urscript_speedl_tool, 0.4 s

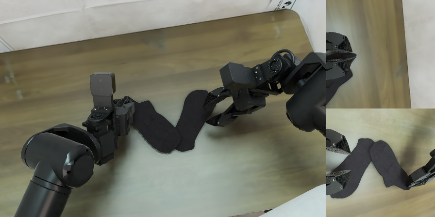R 117 807 333, -57 82 -4, -16 -6 99, 33. L -104 828 377, 11 72 69, 99 -9 -7, 9. Camera 880, 0 92 40, 100 0 0

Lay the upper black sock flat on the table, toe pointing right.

speedl(in_tool([-0.003, 0.053, 0.000, -0.21, -0.02, 0.32]), a=5) # right
rq_move(160) # right
speedl(in_tool([-0.027, -0.125, -0.045, 0.35, 0.05, -0.33]), a=5) # left
rq_move(255) # left
